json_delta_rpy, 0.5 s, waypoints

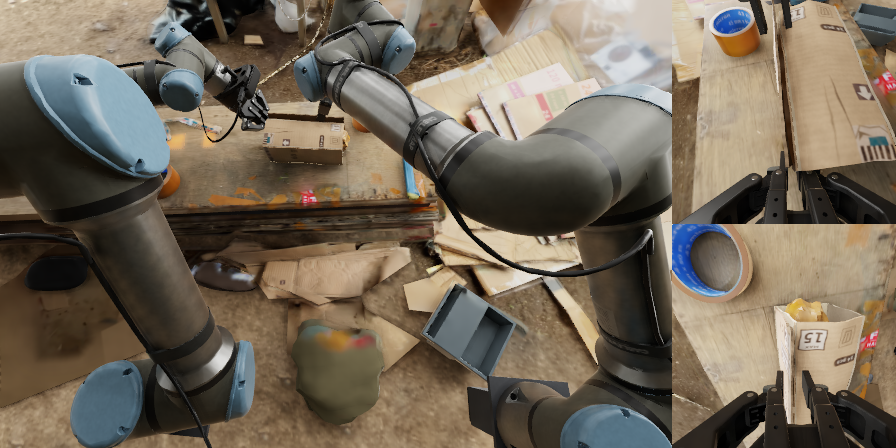R 686 119 377, -12 27 -96, -99 1 13, 24. L 683 269 316, 0 -53 -85, -100 8 -4, 12. Camera 93 17 1014, 39 6 -92, 8 -100 -3

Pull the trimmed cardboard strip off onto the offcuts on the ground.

{"right": {"position": {"x": -1.1, "y": 4.6, "z": -8.7}, "rotation": {"roll": 0.1, "pitch": -0.2, "yaw": 0.1}, "grip": 0.00}, "left": {"position": {"x": 0.0, "y": 0.0, "z": -0.1}}}
